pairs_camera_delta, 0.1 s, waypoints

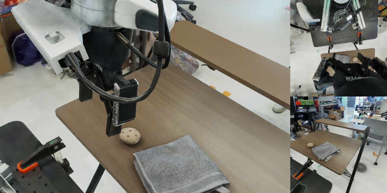R -74 32 500, -15 81 57, -56 -54 62, 88. Camera 629, 0 -78 -63

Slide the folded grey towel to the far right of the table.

position x=+24 y=+14 z=+45 rotation rx=+0.6 ry=+1.4 rz=-0.8
